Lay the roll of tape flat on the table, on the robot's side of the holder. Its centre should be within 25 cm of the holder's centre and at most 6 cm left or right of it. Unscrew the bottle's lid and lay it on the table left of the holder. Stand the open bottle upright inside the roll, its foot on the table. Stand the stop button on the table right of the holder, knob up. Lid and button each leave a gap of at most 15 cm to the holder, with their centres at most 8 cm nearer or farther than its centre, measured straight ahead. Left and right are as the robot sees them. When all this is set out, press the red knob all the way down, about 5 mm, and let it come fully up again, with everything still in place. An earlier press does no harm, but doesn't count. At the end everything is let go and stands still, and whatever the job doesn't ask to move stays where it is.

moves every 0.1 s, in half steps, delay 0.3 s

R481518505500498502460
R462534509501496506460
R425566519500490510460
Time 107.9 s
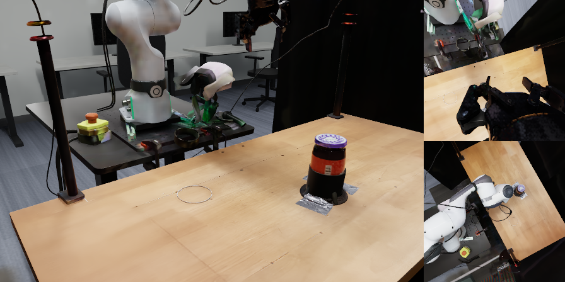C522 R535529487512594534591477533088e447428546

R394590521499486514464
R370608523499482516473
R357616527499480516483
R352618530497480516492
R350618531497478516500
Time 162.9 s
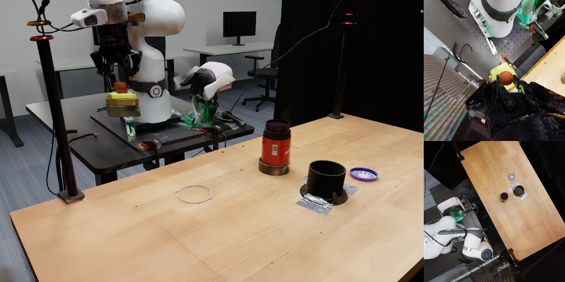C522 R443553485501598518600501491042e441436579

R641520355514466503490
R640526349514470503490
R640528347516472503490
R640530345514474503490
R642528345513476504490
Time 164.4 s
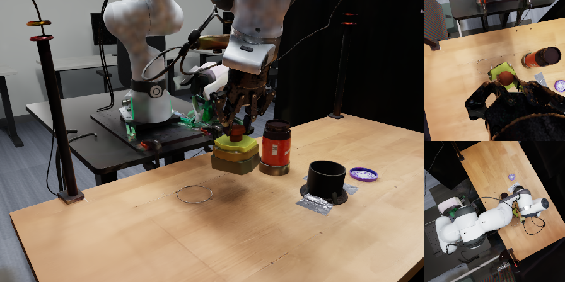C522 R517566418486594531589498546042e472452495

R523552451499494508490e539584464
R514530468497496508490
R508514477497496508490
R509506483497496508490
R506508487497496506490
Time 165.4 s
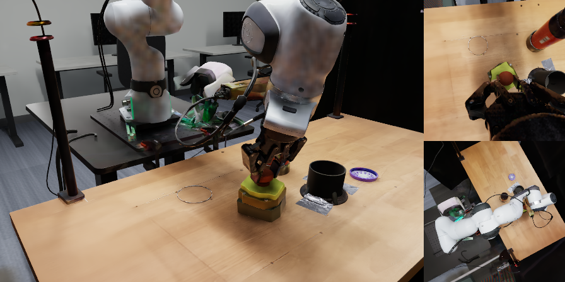C522 R525583407485593533587497549042e481474481

R506502491495496505490
R503502492497498506490
R503502492
R501502496
hold
hold
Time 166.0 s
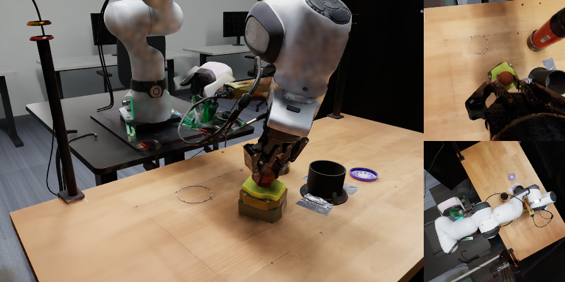C522 R526584406482593532587499550042e483475481

hold
hold
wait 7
R498500502500500500514
R498500502500500500513
R500494502496500497513
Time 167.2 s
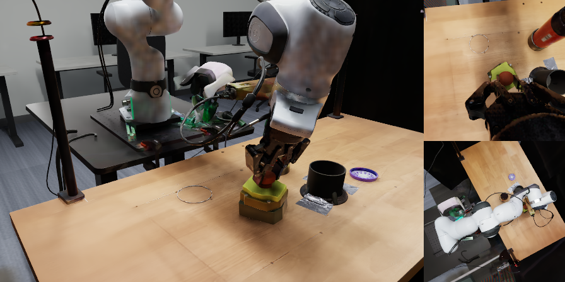C522 R526584405482593531586500550042e483476481

R502486502493502495507
R504482501491502494500
R505472505489500492500
R504464509487500492500
R502462513487500492500
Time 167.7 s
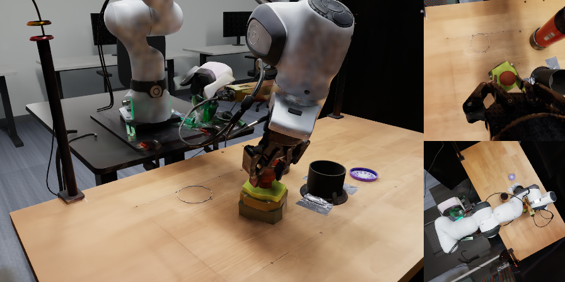C522 R526585404482594530587501550055e483475481

R501460516487500492500
R499460518487500492500
R499464518489500492500
R499464518489500492500
R501462518487500492500
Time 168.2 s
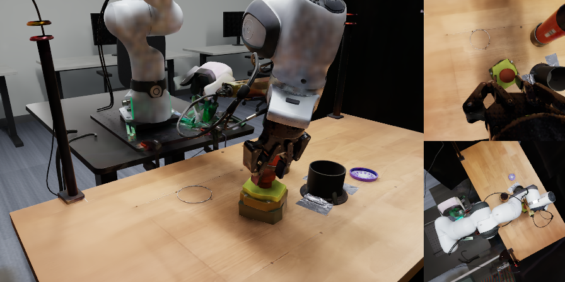C522 R526582403485596524587501550055e482470483

R501464516489500492500
R501464518487500492500
R501462518487500492500
R501466518487500492500
R500468520491500494460
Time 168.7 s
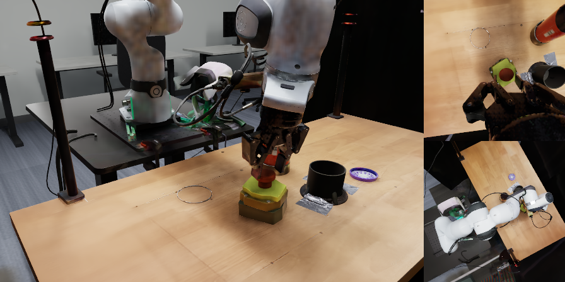C522 R526579403489598517587501550055e480464487

R500472520495500495460
R501476518496500497460
R501478514496500497460
R502486513496500497468
R504494511496500497477
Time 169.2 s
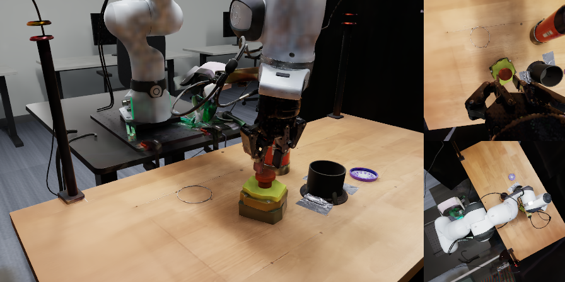C522 R526577403491599513587501550038e479460489

R504496511496500497486
R504500509
R505504507
R505504507
R505508505
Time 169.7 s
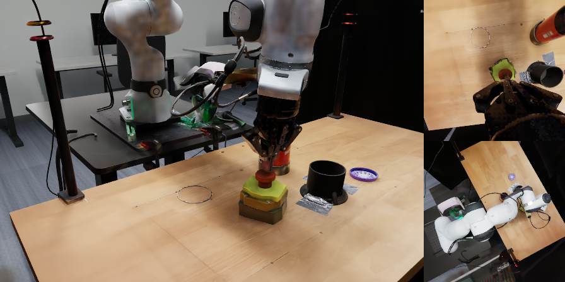C522 R526577404491599513587501550000e478460489

R507510505
R508510503
R508514503
R508518503
R508520503
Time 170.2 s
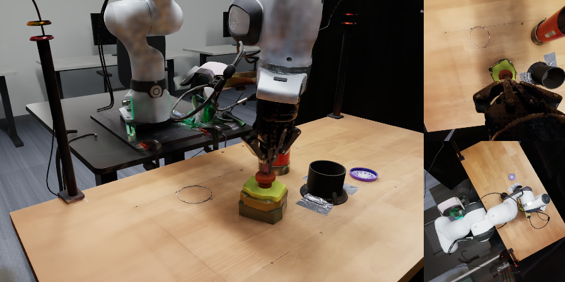C522 R526579404492599513587501550000e478460489

R508524503
R508530503
R508532503
R508538503
R508544503
R508548503
R508554503
R500500500500500500500
hold
R500498500
hold
R500474502
R500448502
R500410502500500500540
R499378504500500500540
R499368506500500500540
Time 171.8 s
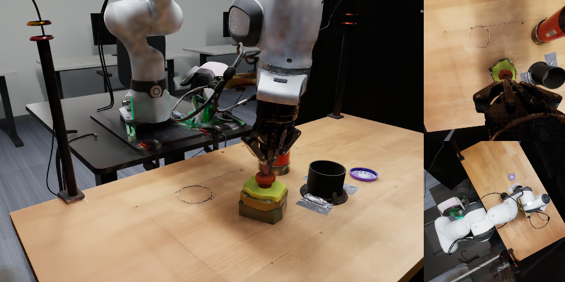C522 R526578404491599513587501550000e478459490

R497372508500500500540
R496410509500500500540
R496446511502500500540
R496474511502500500540
R496486509502500500540
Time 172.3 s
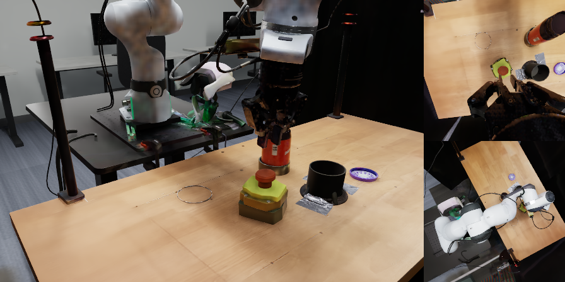C522 R526560403491599512586501550039e476455493

R499486508502500500532
R499486508502502500523
R499486506500500498514
R499486504500500498505
R501488504
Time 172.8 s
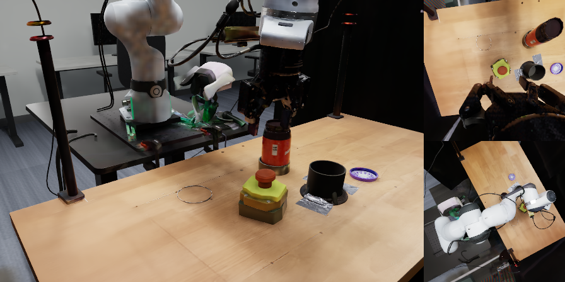C522 R526558404491599513586501550083e476453494

R499494506
R501498504
R501502504
R501504504
R501504504
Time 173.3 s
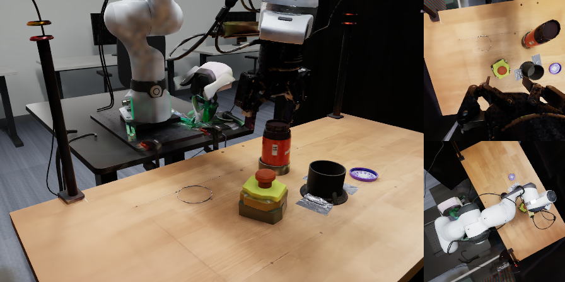C522 R526556404491599513587501550088e475453494

R501504504
hold
hold
hold
hold
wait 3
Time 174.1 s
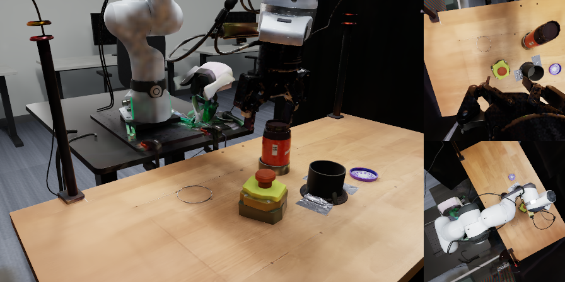C522 R526557404491599513587501550088e475452495

hold
hold
hold
hold
hold
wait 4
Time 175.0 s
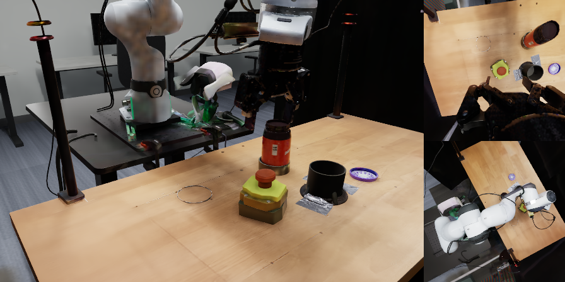C522 R526557404492599513587501550088e475452495

hold
hold
hold
hold
hold
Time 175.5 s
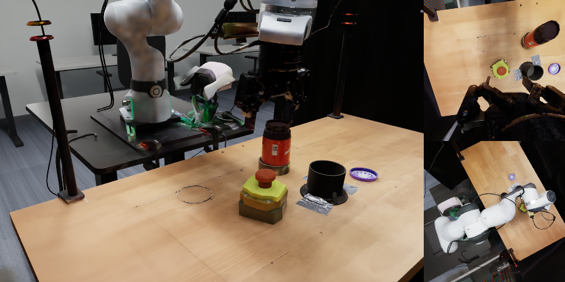C522 R526557404492599513586501550088e475452495

done
